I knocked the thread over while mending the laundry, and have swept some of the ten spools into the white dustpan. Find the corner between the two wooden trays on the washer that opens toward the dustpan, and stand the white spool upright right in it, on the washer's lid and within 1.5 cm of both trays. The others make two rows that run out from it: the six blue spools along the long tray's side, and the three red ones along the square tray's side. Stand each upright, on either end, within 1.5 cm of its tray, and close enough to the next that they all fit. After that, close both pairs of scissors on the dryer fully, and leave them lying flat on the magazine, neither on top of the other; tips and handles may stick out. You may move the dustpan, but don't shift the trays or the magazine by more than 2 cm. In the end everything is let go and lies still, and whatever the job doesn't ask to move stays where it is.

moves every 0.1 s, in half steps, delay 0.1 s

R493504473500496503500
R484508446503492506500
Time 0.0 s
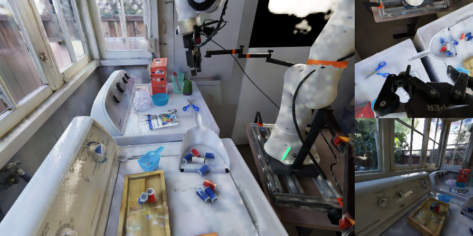C533 R522568439519596481466488407088e619481407

R477512422503488509500
R473512406504488510500
R477512402504490510500
R478510404504492513500
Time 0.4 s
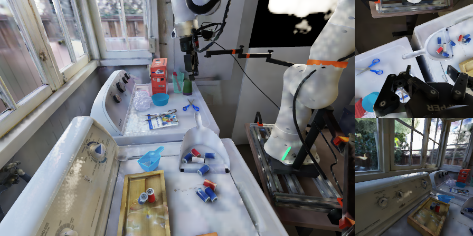C533 R518570429519597484473489404088e619481406

R481508406504492513500
R481508409503492511500
R481508409503492511500
R480508408503492511500
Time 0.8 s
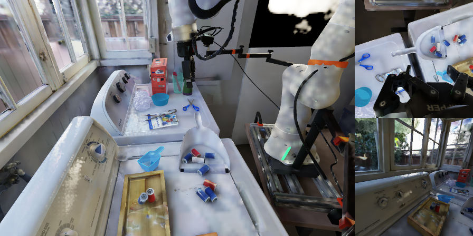C533 R514572415516598487480490402088e620481404

R480510408503492511500
R480510408503492511500
R480510408504494510500
R478510409504494510500
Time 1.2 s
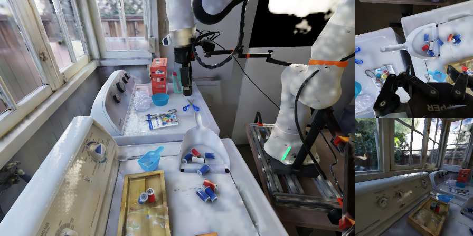C533 R511574401512599490487492401088e620481403

R477510411503492509500
R474514411503492509500
R471516411503492509500
R468516411503492509500
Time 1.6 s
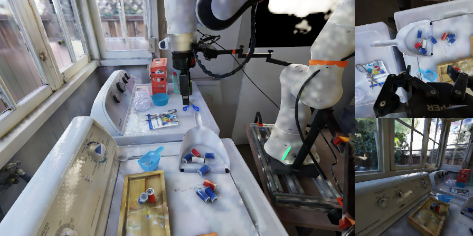C533 R508575388509599493493494400088e619481401

R468514411504492507500
R465512411504492507500
R463510411504492507500
R461510415506490506500
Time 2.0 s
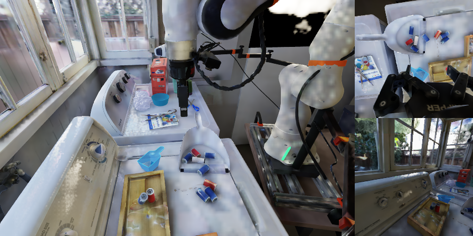C533 R505577374506600495499495400088e616481400

R468508442506494506500
R469506449506494506500
R469506454506496506500
R471504456506496506500
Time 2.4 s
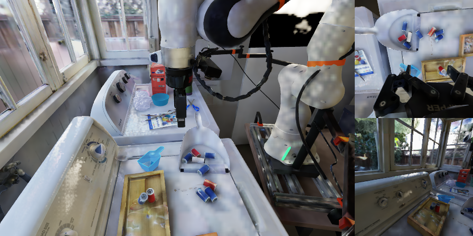C533 R502579364504600496504496400088e612482398

R473502462504496504500
R476502467504496504500
R478502472504498504500
R479500476504498504500
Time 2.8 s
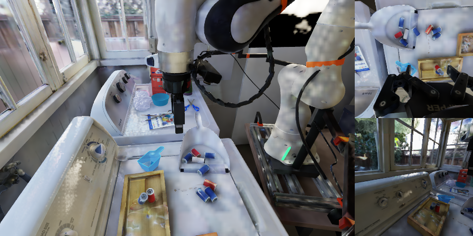C533 R500580358503600498507498400088e609482397

R482500476
R482500479
R482500479504498504500
R482500479
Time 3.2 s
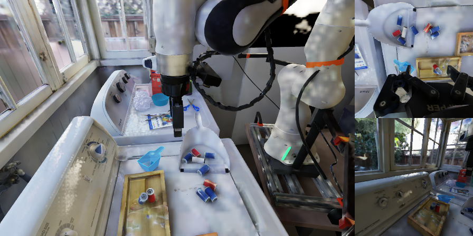C533 R499580355502600499508498400088e607482397

R485500484
R486500489
R487498496
R489498497
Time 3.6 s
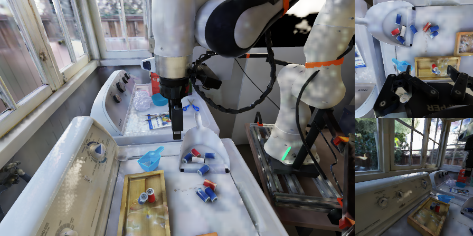C533 R498581353502600499509499400088e606483396

R489498497
R489498497
R492498497
R494498497
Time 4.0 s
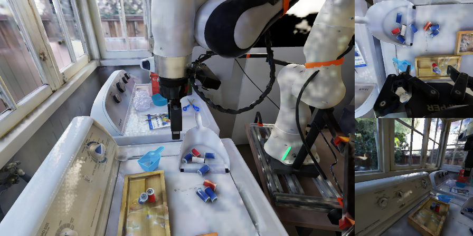C533 R497580353501600500509500400088e605483396

R497500497
hold
hold
hold
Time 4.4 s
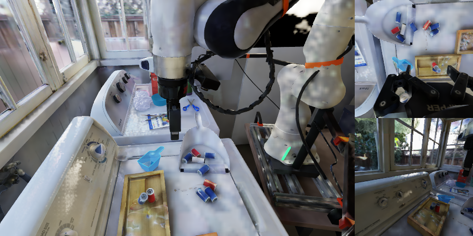C533 R497580353501600500509500400088e604483396

hold
R508526503506492492460
R517552506511484486460
R527574504517476478460
R534586506520470469465
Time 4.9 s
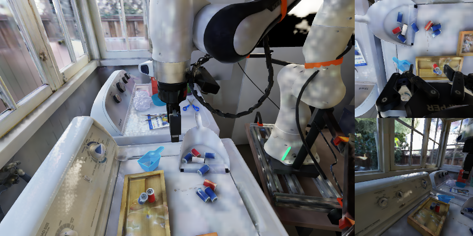C533 R497584353503600504512503401072e602483396

R535586505519466465474
R532584505519464462483
R531580506517464461493
R531578506517464458500
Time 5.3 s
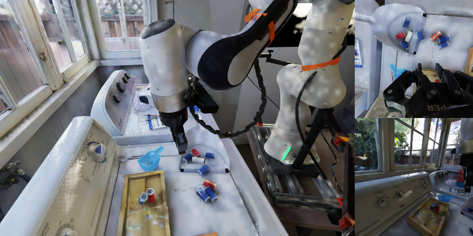C533 R503598354516598515527511404040e592487393

R532576507516464456500
R532576507516466456500
R534576509515466455500
R534572509512468455500
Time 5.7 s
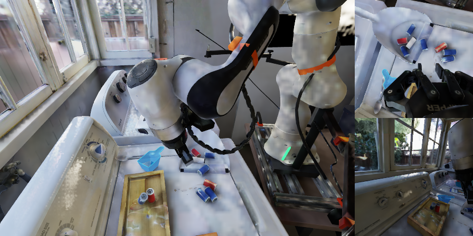C533 R508611355530591528544513411040e580493390

R524548507507476465500
R523540509506480469500
R521530513505482470500
R524524513505482470500
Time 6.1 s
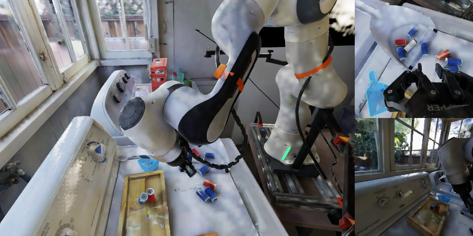C533 R512621355540584536555509417040e570500387

R520518511503484475500
R518514510503486477500
R517510511503488480500
R517506511503490483500
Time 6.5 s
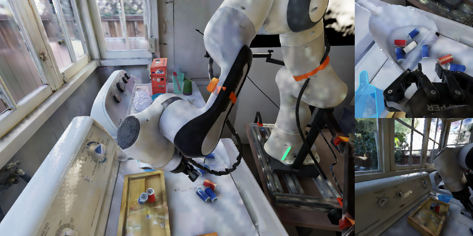C533 R514626357546579541561505421040e565505385

R515502513502490484500
R515502513502490484500
R515500513502492484500
R514500511502492484500
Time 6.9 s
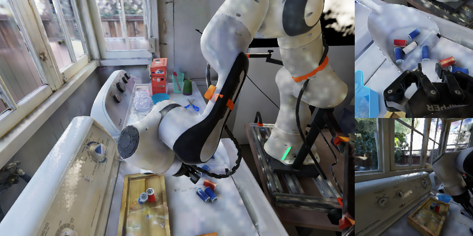C533 R516629358548577543563504423040e563507385

R511496509502494487500
R508492509500494489500
R507488507500494492500
R507484507499496493500
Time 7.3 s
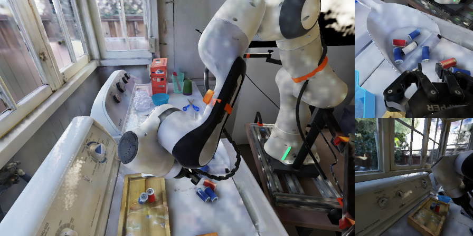C533 R516631358549575544564502424040e562508384

R507484507499496493500
R507484507499496493500
R507486504499496493500
R506490503
